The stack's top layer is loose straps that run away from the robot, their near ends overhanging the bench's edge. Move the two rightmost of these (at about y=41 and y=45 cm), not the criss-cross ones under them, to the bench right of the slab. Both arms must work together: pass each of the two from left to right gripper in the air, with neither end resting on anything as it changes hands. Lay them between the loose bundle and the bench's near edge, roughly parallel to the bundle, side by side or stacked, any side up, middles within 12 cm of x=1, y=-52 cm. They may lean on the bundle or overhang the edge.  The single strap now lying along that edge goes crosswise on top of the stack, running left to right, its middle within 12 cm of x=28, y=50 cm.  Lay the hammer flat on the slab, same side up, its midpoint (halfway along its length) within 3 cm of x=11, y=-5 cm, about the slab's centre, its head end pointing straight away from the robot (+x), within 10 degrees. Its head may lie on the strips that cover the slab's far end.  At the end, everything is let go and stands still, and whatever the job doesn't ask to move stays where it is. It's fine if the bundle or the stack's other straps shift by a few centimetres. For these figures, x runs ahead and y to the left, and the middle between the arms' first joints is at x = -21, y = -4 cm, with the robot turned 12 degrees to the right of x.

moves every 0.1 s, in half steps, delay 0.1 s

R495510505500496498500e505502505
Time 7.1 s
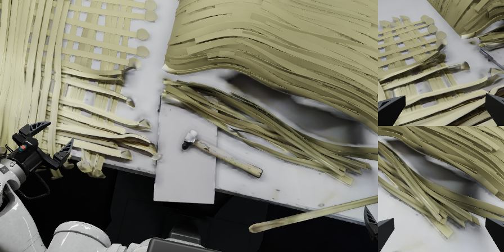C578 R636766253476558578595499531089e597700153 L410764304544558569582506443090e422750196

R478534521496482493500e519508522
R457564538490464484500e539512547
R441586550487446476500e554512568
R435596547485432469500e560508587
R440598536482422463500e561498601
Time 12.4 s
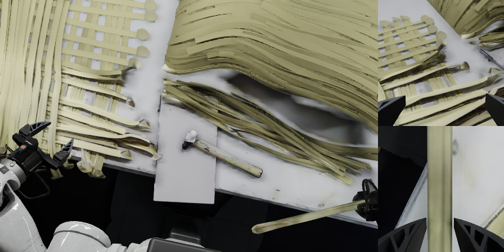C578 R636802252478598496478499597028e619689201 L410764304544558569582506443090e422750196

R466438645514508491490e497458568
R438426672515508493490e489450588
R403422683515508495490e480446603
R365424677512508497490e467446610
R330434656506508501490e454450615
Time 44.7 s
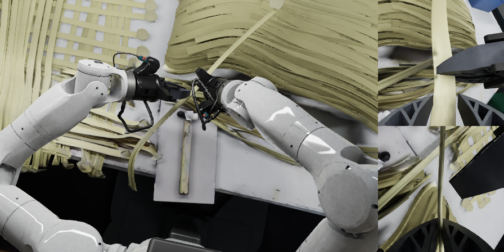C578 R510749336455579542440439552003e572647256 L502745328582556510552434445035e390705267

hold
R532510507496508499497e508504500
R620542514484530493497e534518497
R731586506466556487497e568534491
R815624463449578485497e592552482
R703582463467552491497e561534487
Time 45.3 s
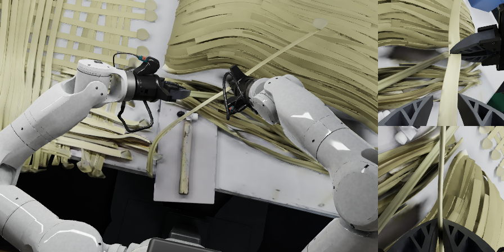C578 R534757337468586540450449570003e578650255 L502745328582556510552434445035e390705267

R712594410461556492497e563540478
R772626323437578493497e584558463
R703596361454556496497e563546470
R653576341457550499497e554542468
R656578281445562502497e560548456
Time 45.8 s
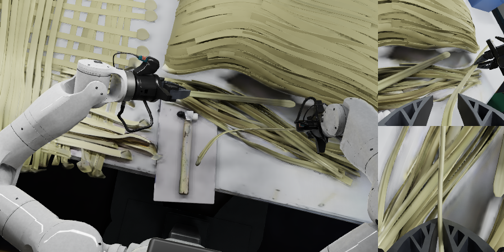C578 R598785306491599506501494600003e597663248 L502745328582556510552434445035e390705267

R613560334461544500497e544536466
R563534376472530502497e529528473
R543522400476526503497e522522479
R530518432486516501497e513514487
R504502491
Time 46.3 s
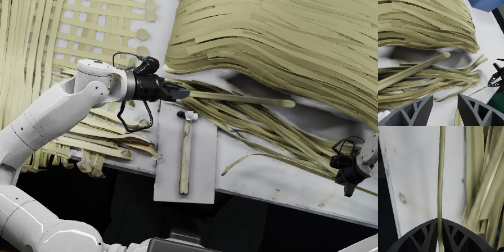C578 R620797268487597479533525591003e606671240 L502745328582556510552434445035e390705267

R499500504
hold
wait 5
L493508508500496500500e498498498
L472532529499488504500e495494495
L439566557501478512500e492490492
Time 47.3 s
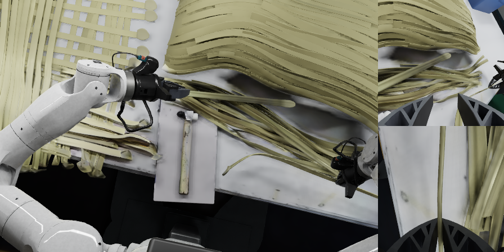C578 R621797268487597479534525591003e606671240 L501746330582557512553434447035e390704266

L401596579502470520500e489486488
L364618587503462524500e486484485
L323630588505458530500e483482479
L285636576506456536500e483480477
L256630562509456539500e482480473
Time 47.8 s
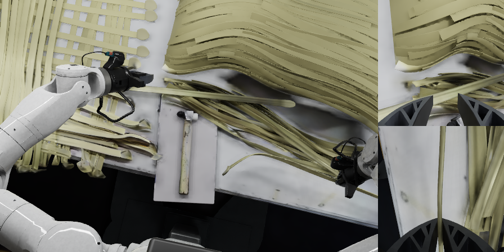C578 R621797268487597479534525591003e606671240 L468773350561570537579449466035e386701263

L236616538509460543500e481480471
L233596514509464543500e483482471
L244572493509470541500e483484471
L269552475509476539500e486488474
L306536467507482533500e489490478
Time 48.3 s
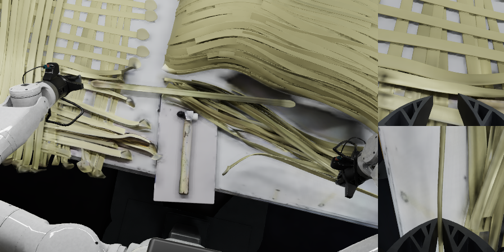C578 R621797268487597479534525591003e606671240 L402798356517580558598484492035e382697256

L356522468503488524500e492492483
L416510480501494514500e496496491
L470502494501498506500e499498496
hold
hold
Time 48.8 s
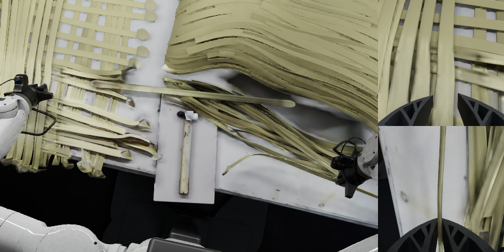C578 R621797268487597479534525591003e606671240 L377802351501580560600499499035e381695253

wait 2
R500512500 L502508508
R500524500 L503514516
R500516498 L504514509
R500516500 L504516507
R500524502 L503518512
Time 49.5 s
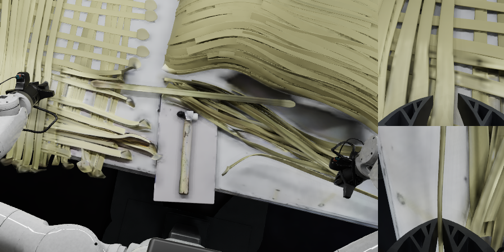C578 R621800268487597479534525591003e606674241 L377804354501579561600500499035e382697256

R500518498 L504514509
R502518498 L504516507
R502524500 L502522510
R500518498 L505518505
R500518500 L504520501
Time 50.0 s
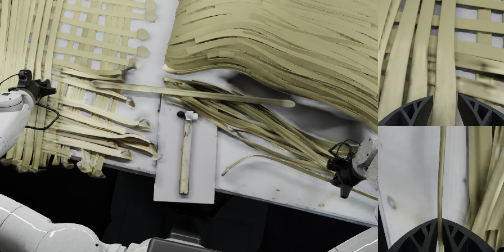C578 R621806268487597479534525591003e606678243 L377807357501579561600500499035e384699260

R500524502 L500526500
R500516498 L502522498
R500508500 L501518496
R500508502 L502516498
R500506500 L502516498
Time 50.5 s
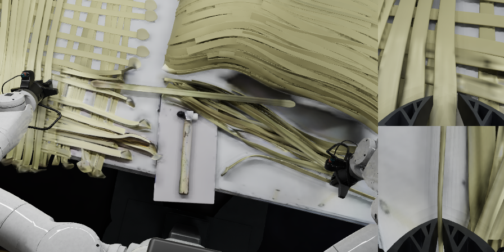C578 R621809268487597479534525591003e606681245 L377811357501579561600500499035e386701262

R500504500 L502512498
R500502500500500500514 L502508498500500500465
R500502500500500500512 L501506496500500500465
R502500500500500500509 L501504496498500500476
L501504496498500500476
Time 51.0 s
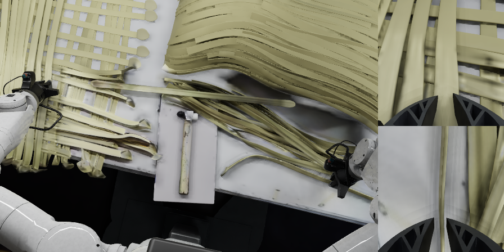C578 R621810268487597479534525591013e606682245 L377812358501579561600500499025e387702263

L501504496498500500476
L501504496
R500488500 L511500495
R500476500 L523496493
R502472498 L523484493
R503472495 L518474496
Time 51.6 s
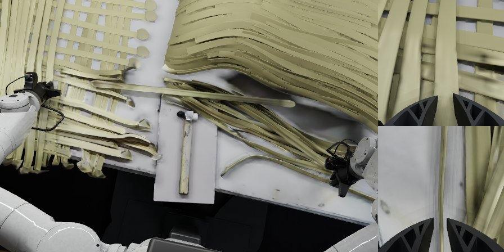C578 R620807269487597479533524591014e606679244 L380812356500580560600501499025e386701262

R501472496 L507466503
R501472496 L503464503500500498490
R499472496500500500517 L503464503498500498490
R500472498500502500517 L501462506498500500490
R498472498498502500509 L503462505
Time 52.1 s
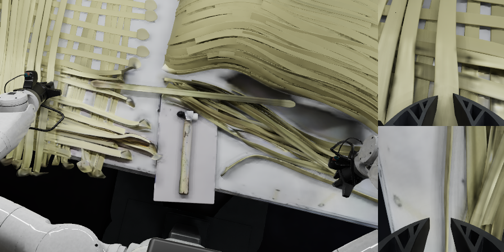C578 R620800269487597479534524591026e606674242 L382806354501582557600500499025e383697258

R496472499 L501462506500498500490
R492474502 L499462504498498498490
R493474504 L501462506
R491474504 L499462506500500500490
R489474505 L500464502498500500490
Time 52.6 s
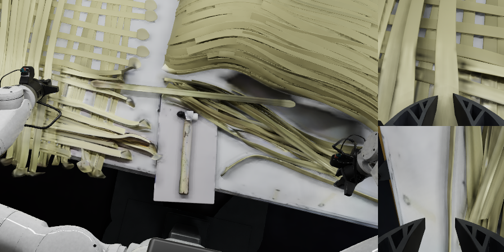C578 R619793270486597479534525591030e606669240 L382799354501584555600500499025e381695254

R487476505 L499462506498500500490
R487476507 L499462506498500500490
R485476507 L499462506498500498490
R485476507 L501462504
R485478507 L501462504500500500490
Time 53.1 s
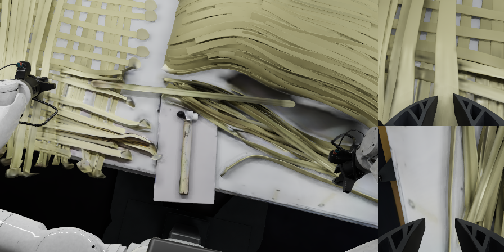C578 R615787272486597479534525591030e604664239 L383791353501586551600500499025e380693252

R485478507 L501464504498500500490
R485476507 L499462506
R485476507 L499462504500498500490
R491486504 L499476504
R496496501 L502486508
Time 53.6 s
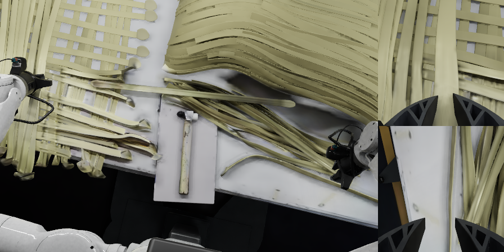C578 R612782274486597479534525591030e603661238 L383784352500588548600500499025e379692249

L501494504
L501494504
L501494504
L499494504
L498496502
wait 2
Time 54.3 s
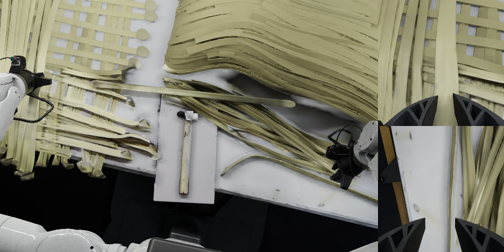C578 R612782274486597478534525591030e603660238 L383783353500587549600500499025e379692249

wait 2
R493498516506494499500e496496501
R474492557518480496500e490490508
R441482611532462495500e481486516
R398468658547446498500e472480523
R350448683558434502500e465476526
R303424683564428504500e459474528
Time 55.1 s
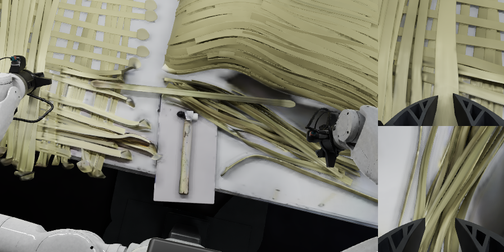C578 R601779295492600498511503599030e599658241 L383783353500587549600500499025e379692249

R260402664566424510500e457472526
R234388622563422515500e454474524
R232384576557426518500e458476522
R259394531545436519500e463480516
R312416501532450515500e470486513
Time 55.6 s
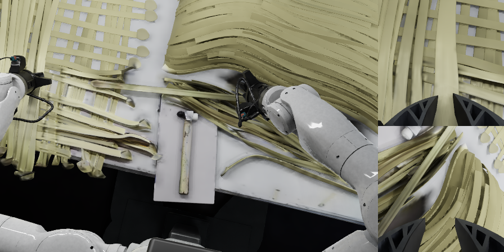C578 R541753332468585543453447571030e589651247 L383783353500587549600500499025e379692249

R385448491519470510500e483492508
R456480493507488505500e493498504
R492498500
hold
hold
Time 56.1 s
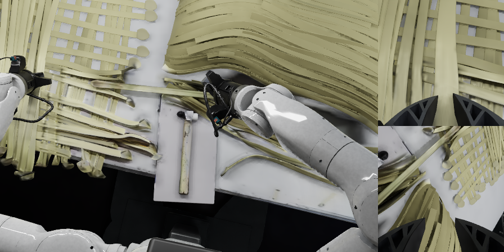C578 R514742332451574546444433549030e584649249 L383783353500587549600500499025e379691250

hold
L569500514499510488490e505500515
L739488533501534457490e520500553
L709488528502532463490e518500545
L802454505501548449490e532492569
L711466492498532462490e523492548
L821418450494554446490e543480574
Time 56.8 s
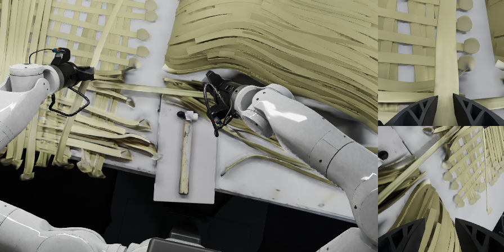C578 R514742332451574546443433548030e584649249 L426780357536581546593470479025e383691258

L707444456494534462490e531486548
L764408407492550455490e550472567
L759394373482550449490e558460567
L677424403489538470490e543470548
L575466449495518487490e524482523
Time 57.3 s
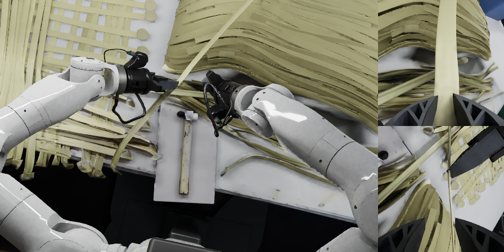C578 R514742332451574546443433549030e584649249 L497756336582555512553431450025e394685274

L533488474496508493490e510492510
L519494484
L503500497
L502502498
hold
L502502498
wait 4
R498506502 L503496495
R495512503 L507492492
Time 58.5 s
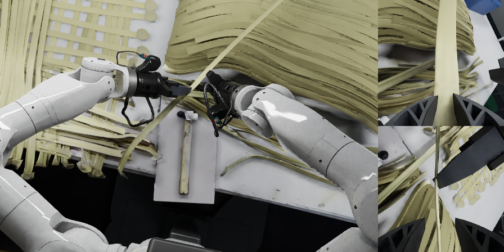C578 R514742332451574546444433548030e584649249 L503753332585552507548428449025e397683277

R495514503 L507488494
R497508505 L504490499
R497506505 L503490497
R495508505 L503490497
R495508505 L503488497
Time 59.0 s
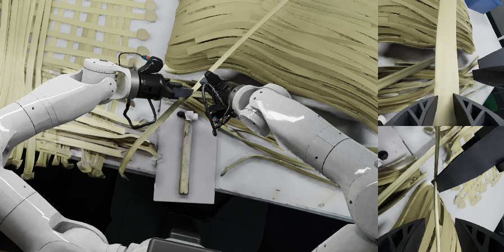C578 R513745333451575545443433549030e583650251 L505752330585552506548429449025e396683277

R495506505 L503490497
R495504503 L503490497
R495504503 L502490500
R495504505 L502490500
R495504505 L502492500
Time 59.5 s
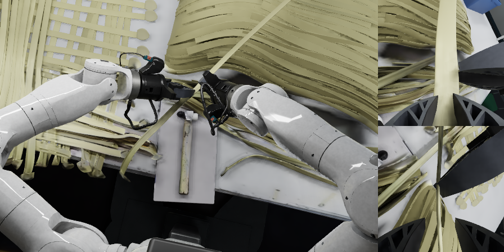C578 R513747334451575545443434549030e582651253 L506750329585552506548429449025e396682276

R493504504 L503492497
R493504504 L502492498
R495504505 L502490500
R495502505 L502492500
R495502503 L502494500
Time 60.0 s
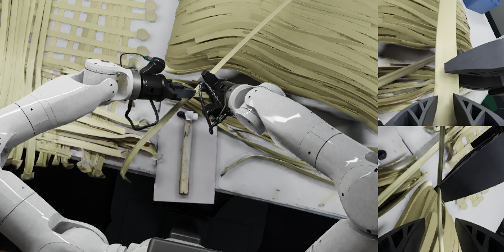C578 R512748335451575545443434549030e581653254 L507749329585552507548429449025e396682276

R493502504 L500496500
R495502503 L500496502
R497500503 L500496502
R497500503
R497498503500500500469
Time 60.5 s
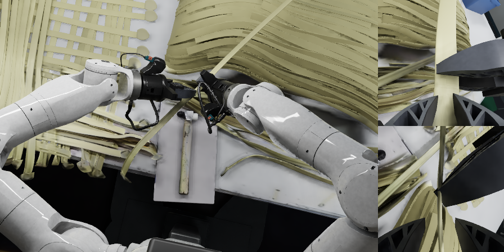C578 R511749336451575545443434549030e581653255 L507749329585552507547428449025e396682276

R496498501500500500469
R498498500500500500483
hold
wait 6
L500500500500500500519
L500500500500500500519
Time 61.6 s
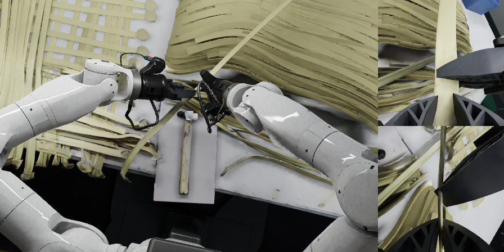C578 R511749336452575545443434549003e581653255 L507748329585552507547428449026e396682276

L500500500500500500515
R504502501
hold
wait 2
L489494498
L479488498
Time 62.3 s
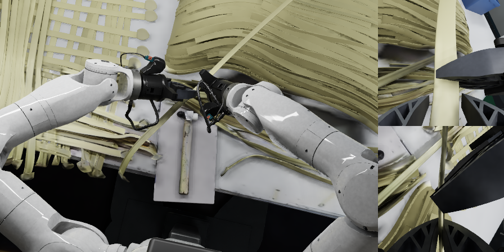C578 R511749336451575545443433549003e581653256 L507748329585552507547428449042e396682276

L484492500
L484492500
L477490497
L482492500
L494498499
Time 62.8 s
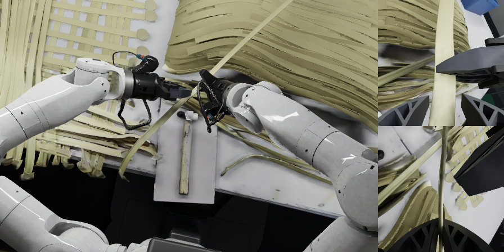C578 R511749336451575545443433549003e581653256 L502745329585551507547428449042e393681273

L499502496
L498504498
L498504498
L498504498
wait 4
R532510505498508498498e509502496
R625534517488528492498e537510482
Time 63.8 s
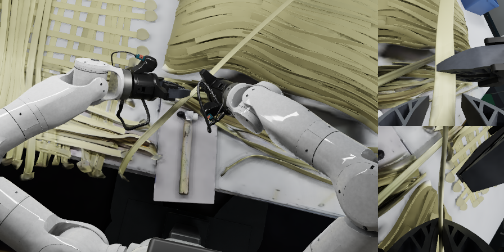C578 R511749336451575545443434549003e581653256 L502745328585552507547428449042e392681272

R745568515473556488498e569522462
R835600477461580488498e594536442
R714570469474552493498e561526460
R721584416467554497498e563532451
R779618336447576500498e580546427
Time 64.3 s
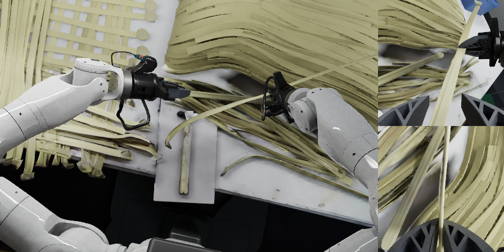C578 R568767332479589540469455584003e596659246 L502745328585552507547428449042e392681272

R709590372463556500498e559536444
R651582348464550506498e549538444
R654594290453560510498e554546429
R611572344466542505498e537534447
R558548381477530507498e524526462
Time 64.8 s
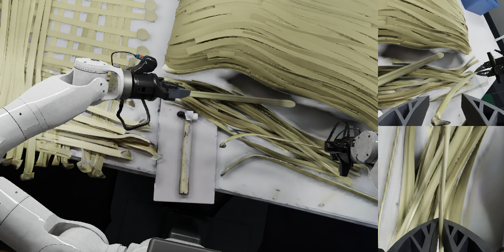C578 R617791289490599509518493598003e611669231 L502745328585552507547428449042e392681272

R538534404481526508498e517520467
R524524433487516505498e512514479
R502504489
hold
hold
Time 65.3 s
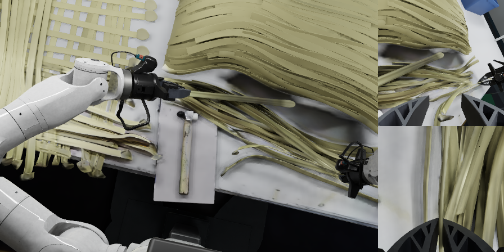C578 R624797274487599500531504595003e614672225 L502745328585552507547428449042e393681273

hold
L500508502500502502500e503498505
L503528503506508509500e516494517
L506558507513516520500e534490535
L506582509516524527500e554486551
L502602510520534535500e573482560
L494614510523542540500e588482565
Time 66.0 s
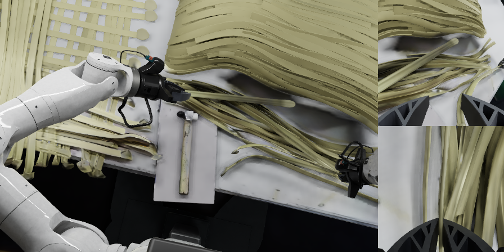C578 R623797274487599500531504595003e614673225 L501759330577564501550442435042e401679280

L487616513526548545500e602484562
L477612517527554549500e611486557
L472598523527560549500e617490548
L468580532527560549500e619492537
L468560540525558548500e614494526
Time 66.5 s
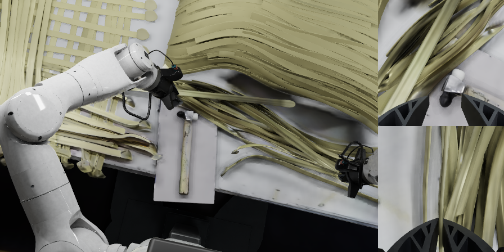C578 R623797274487599500531504595003e614673225 L495784334545589492532475408042e424676293

L473538543522554542500e604498516
L480522541520544536500e586500508
L489510533514534528500e564500502
L498504519508520517500e541502501
L502502510503508505500e518500500
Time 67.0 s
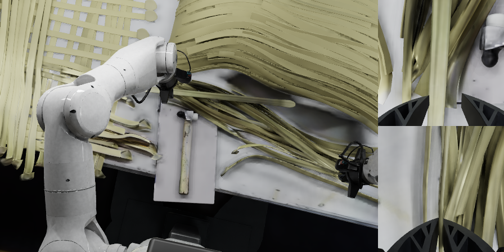C578 R623797274487599500531504595003e614673225 L487794344507600498492499400042e447676297

hold
hold
L504500499
L504500499
hold
hold
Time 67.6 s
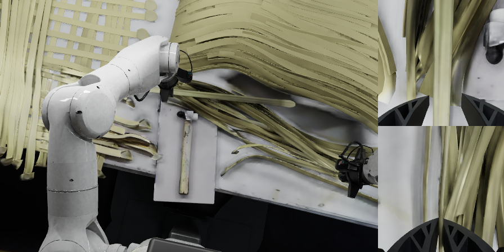C578 R623797274487599500531504595003e614673225 L487794345506600499490500400042e449676297

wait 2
R500510500 L510504500498500500494
R500520500 L520510498496502501494
R502524500 L526514496494502501500
R500522502 L528514498494502499500
R501522504 L528514498494502499500
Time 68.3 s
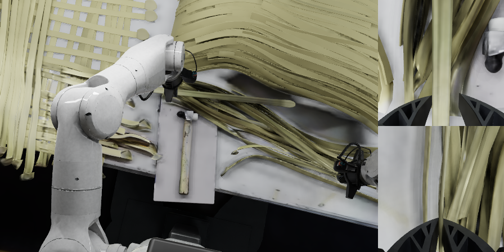C578 R623801273487599500532505595003e614675227 L491796345505600496489496401037e453679297

R501522504 L526514498494502499500
R500522502 L526518498494502499500
R500522502 L524520499494502499500
R501522504 L516524497494502499500
R501522504 L508528498494502499500
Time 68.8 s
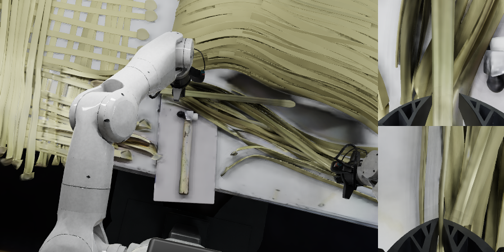C578 R623807273487599500532505595003e613679230 L497800344506599490488490401037e459687297

R499516504 L502524498
R498510502 L500518498
R501506504 L498508500
R501504504 L498506502
R501500504502500498514 L498504500500500502463
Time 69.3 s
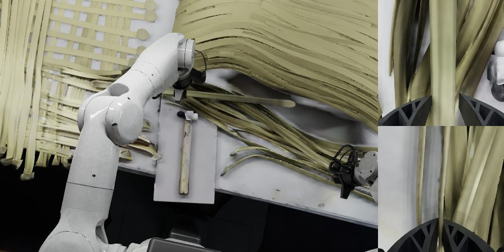C578 R623810273487599499532505595003e613681232 L498804344506599487487488402037e461692297

R501500504502500498513 L498502500500500502463
R498498502500498500509 L498500500500500500473
L498500500500500500473
L498500500500500500473
hold
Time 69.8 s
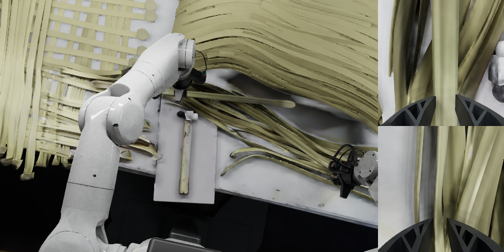C578 R623810274487599500532504595014e613681232 L498804344506599487487488402028e461692297

R502488500 L498490500
R502476500 L498480500
R498472500 L498472500504500499490
R498472498 L498470500508498500490
R498472498 L496468499508496500490
R499472496 L496468499508496498490
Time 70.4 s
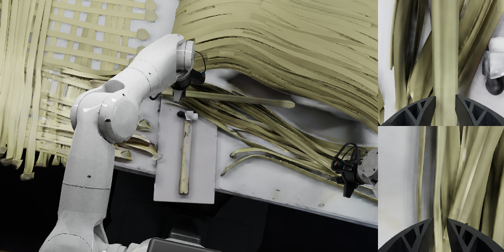C578 R624805274488599500531504595014e613677230 L497801343505599490487490401028e459687297

R499484496 L498480500
R498484498500502500518 L498480498506498499490
R497476497500500500518 L495476497508498498490
R498470498500500502509 L493470495508498498490
R497472497 L493470497508496500490
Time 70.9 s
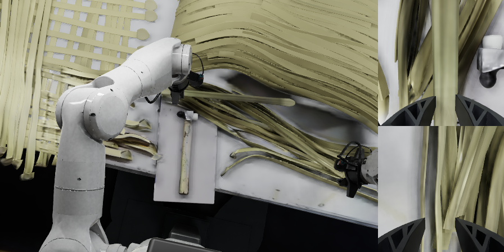C578 R624798274488599500531504595030e614673226 L495795342506600497489497401028e454678297

R498484498 L500480498
R498496498 L502490500
R499502496
hold
L502496502
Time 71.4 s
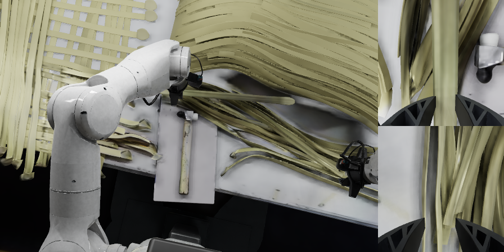C578 R624795274487599500531504595031e614672224 L494792342505600499490500400028e452674296

L502496502
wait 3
L486500511e490500500
L447500538505498497490e468504503
L388502570509496496490e437506502
L321504587512492499490e409510498
